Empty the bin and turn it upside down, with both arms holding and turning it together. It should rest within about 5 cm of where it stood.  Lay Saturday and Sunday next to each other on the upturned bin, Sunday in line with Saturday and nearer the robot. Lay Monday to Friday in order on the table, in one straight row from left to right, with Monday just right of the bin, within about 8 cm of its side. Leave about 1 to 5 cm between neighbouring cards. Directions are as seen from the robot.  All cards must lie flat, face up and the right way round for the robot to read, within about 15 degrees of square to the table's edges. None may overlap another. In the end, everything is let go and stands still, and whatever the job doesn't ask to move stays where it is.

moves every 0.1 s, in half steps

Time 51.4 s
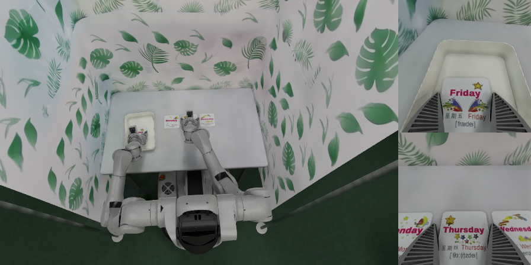C562 R487832452494570571600503505100e521779324 L403834428483575564597502524094e393777294

R500512498
R500508498
R500506498500500498486
R500506498500500498486
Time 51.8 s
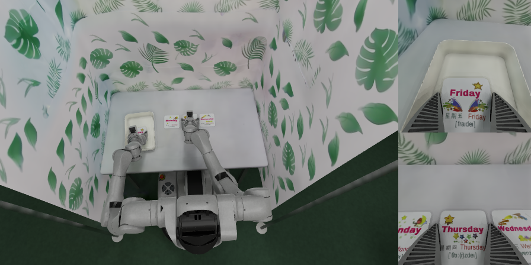C562 R487833453495570571600503504092e521779324 L403834428483575564597502524094e393777294

R498504498500500500493
R498504496500500500495
R498504496500500500495
R500504498500500500495
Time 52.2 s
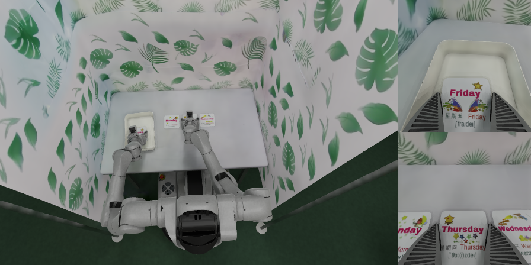C562 R487833453495570571600503504092e521779324 L403834428483575564597502524094e393777294

R500504498500500500505
R500504498
R500504498
R500504498
R500502498
R500502498
R500502498
R500502498
R500502498
R500492498 L500492500
R500482498 L500482500
R500474498 L498474502
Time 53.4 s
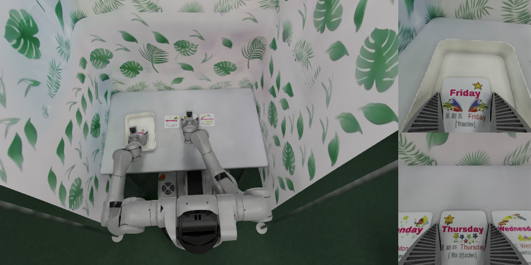C562 R487831452495570571600502505092e521780323 L404834427484576563597502523094e393776294

R500472500 L493466507
R500466502512500503500 L491450509510498503490e487488490
R503458506527500503500 L491438509519498504490e482486470
R559474503526500501500 L507432511525500507490
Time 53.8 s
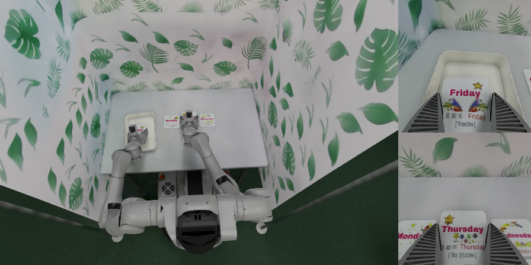C562 R487825452494562578600503506092e525783319 L404825428482570569597502523094e392776293

R613486504522500501500 L526428515527502507490
R650496508516502498500 L578454527518508502490
R656504505512502499500 L610482539508510501490e548536546
R652504504 L619486552504510500490e565542571
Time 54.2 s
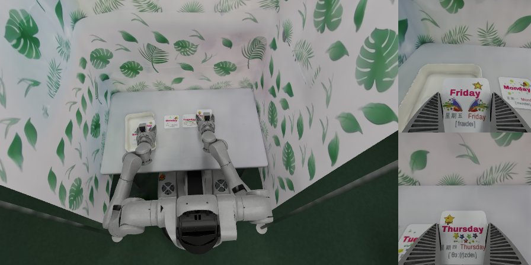C562 R515824454494553585600503506092e544791312 L422820433486563576599502517094e396779294

R650504504500500498500 L621484554504510500490
R645506502494500499500 L619484554504508500504
R641510501492500499500 L617484554504508500500
R587528499484500498500 L616488556504506500490e581520569
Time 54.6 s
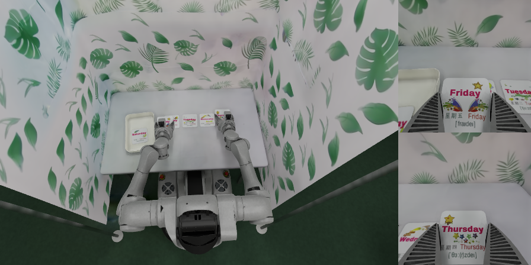C562 R543826455494557582600503505092e559791312 L448820441491563577600502509094e409784308

R536548498477498497500 L614494557504504500490e592518563
R504532503486498500500 L629508551502504498504
R503510508 L625512551
R499500504 L609518551498500498490
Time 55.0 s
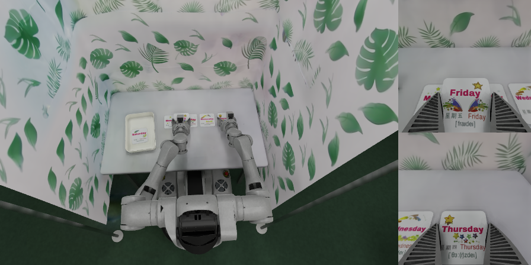C562 R545832454495564577600502505092e560790316 L473825449494564577600502506094e426785320

R499496504 L601526550494500497490e597488553
R496494502 L555532536488498497504e581488536
R498494502 L530540510479500495500
R499494504e517496506 L499524508488500499500
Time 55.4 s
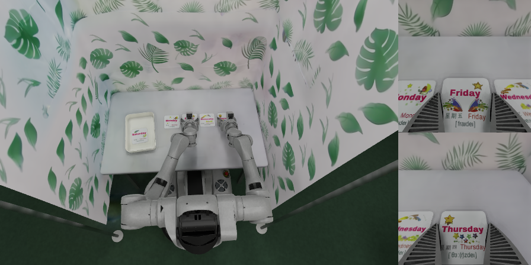C562 R545833454494564577600502506092e560790316 L484833453495571570600502506093e439783327

R499494504e519496506 L499508508
R505494505 L495500509e511504495
L493496509e511504495
L496498502
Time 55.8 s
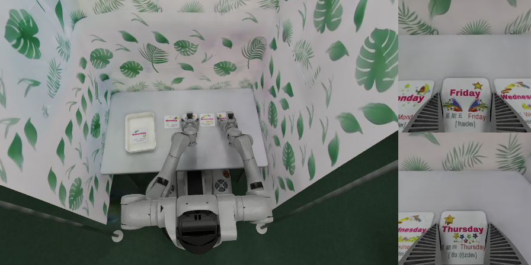C562 R545832455494563577600502505092e562790317 L484834454495572570600502505093e440783327

L494496503
L493496505
L493494507
L495496505
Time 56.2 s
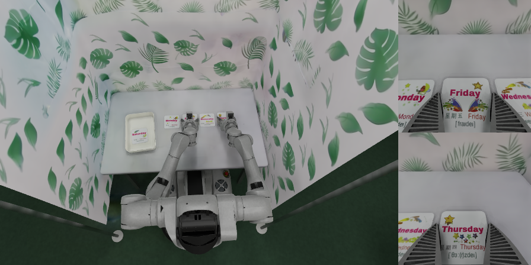C562 R545832455494563577600502505092e562790317 L484834454495572569600502505093e440783327

L497496504
L498498502
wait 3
R500500500500500500514 L500498502500498500514
R500500500500500500511 L500498502500498500510
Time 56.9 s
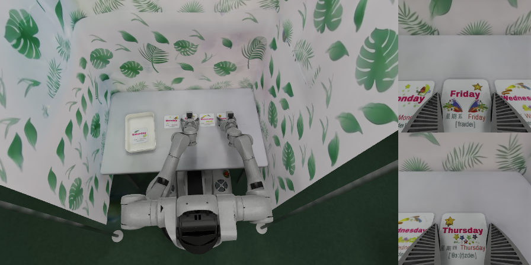C562 R545832455494563577600502505098e562790317 L484834454495572570600502506099e440784327

R494474499506500499507 L492474499510500501506
R490448497510500501500 L483450494520500502500
R442452489510500501500 L450452472518500500500e470532435
R403470480506502501500 L414462456512498501500e458532423
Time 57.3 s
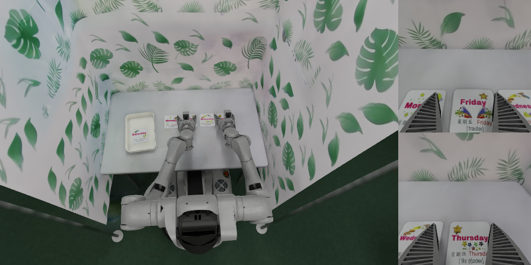C562 R541824455495559581600502505101e560790315 L479825454494563577600501506102e437786321

R372488473e434506488 L390482443
R372494475e428500491 L387492437
R371494480 L382498438498496500500
R373492481 L384500438498494500500
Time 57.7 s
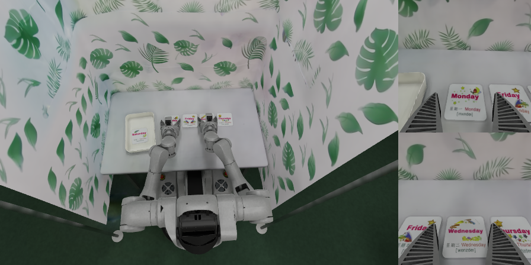C562 R511823449494558581600502505101e544790313 L451820442491561579599501510102e424790305

R373492483 L387506437498494500500
R377492483e402478486 L386508438496492502500
R406492487e415478484 L386510438496490502505
R420498486 L390510439498490500505e437480427
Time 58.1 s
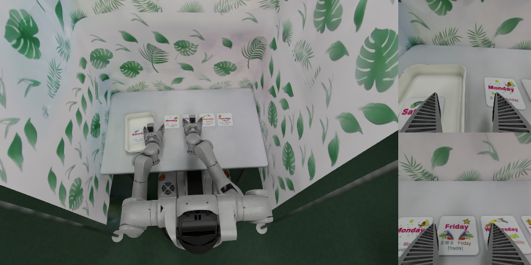C562 R490822446494558581600502505101e529787311 L427820431486562577599501517104e414789291

R463502491 L392512441498492500505e432472426
R492500499 L382508442498490502500
R506498503 L418510454498492500500
R506498503e485494492 L445510466
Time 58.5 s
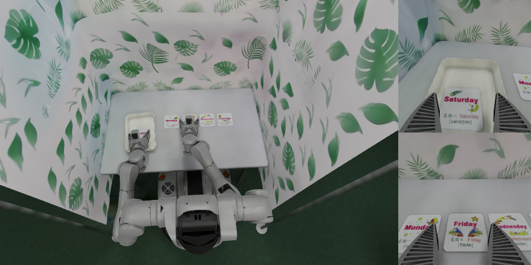C562 R486822445494558581600503505101e526786310 L407820422480562576597502524107e405785279

R506498503e485494492 L478508483e473482479
R501506494 L495506493e481488492
R506504497 L501506496
R504502500 L504506498
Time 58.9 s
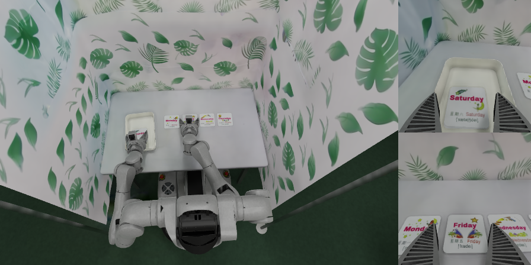C562 R486822445494558581600503505101e524786310 L404820421480562576597502524107e402783277

L506506497
L504504498
L502504498
hold
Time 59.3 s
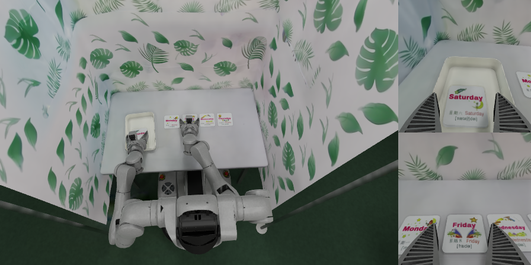C562 R487822445495558581600503505101e524785310 L405821420481562576597502523107e402783277

hold
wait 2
R500518514490500499500 L497522512490502497500
R501536526482500498500 L495544523479504495500
R490534533480500500500 L490544531477506497500
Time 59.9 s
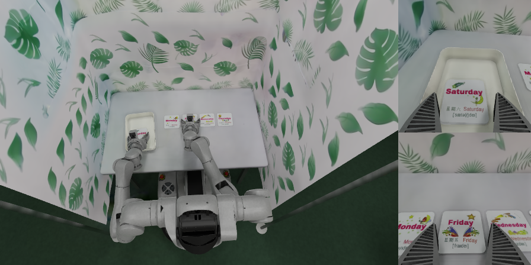C562 R488828448496565576600502504101e521783315 L405828422484570570598501521107e401783284

R488530536480498500500 L488538534479506496500e464476583
R487516522488498501500 L491522523488504497500e457470548
R487502512 L481506512
R490506503 L493504505
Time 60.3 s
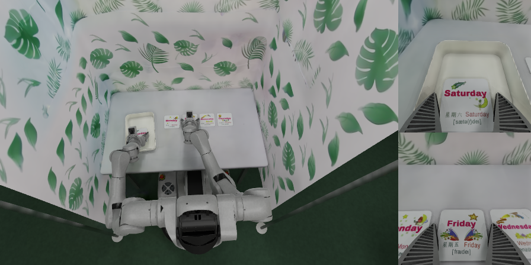C562 R488832451496570571600502504101e519779322 L404833425487575564598502518107e396779292

R493506505 L498510502
R494506503 L498512502e471478495
R494506503e513506504 L498510500e467474496
R494502503e513506506 L488504499500498504493
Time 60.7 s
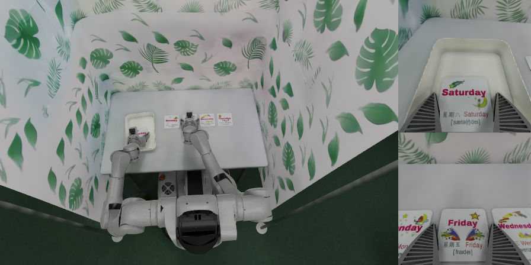C562 R487833451495570571600502504102e520779322 L404835426487575565598501518106e392777292

R499502504 L494502501500498502493
R498502502500500500484 L500500500500500500482
R498502500500500500484 L498500498500500500486e484486500
R494498497500498502492 L498502498500500500493e484486500
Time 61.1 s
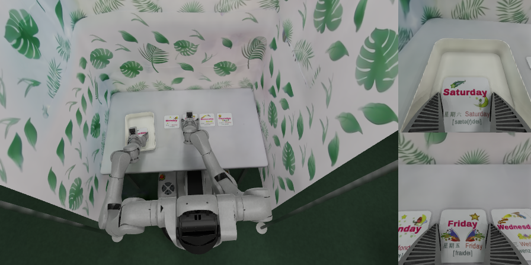C562 R487833452496570571600502504092e521779323 L404834426487575565598501519093e391775292

R496498497500500502494 L496502499500500502494
R496498497500500500494 L500502498500500500494
R496500499500500500494 L502502498498500500494
R498500498500500500504 L500502498498500500504
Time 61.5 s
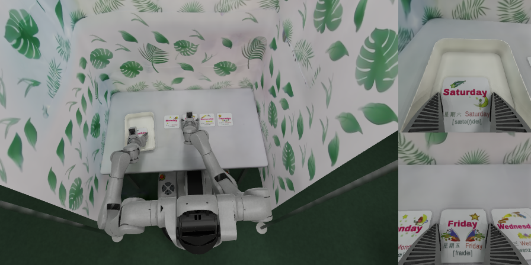C562 R487833451496570571600502504092e521780322 L404834426486575565598502519093e391775292

hold
hold
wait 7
R498490500 L502492500
R498478500 L502482500
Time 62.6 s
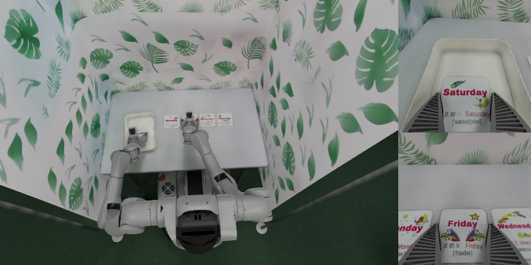C562 R487832451496570571600502504092e520779322 L404834425486576564598502519093e390775292

R498472502 L500474500
R502470504 L499468504e484484504
R503450506510500501500 L499450506512500503500e479480480
R501432506518500502500 L495432509525500505500
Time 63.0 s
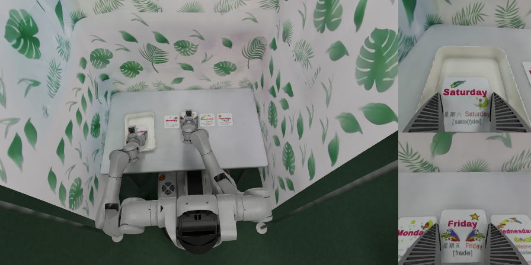C562 R486824451494567574600503505092e520780322 L404827426485572568598502519093e389773291

R504434501522500499500 L498432502527500503500
R512436503522502499500 L502438498525500503500
R512464503512502501500 L502464498514500502500
R510490503 L504488498
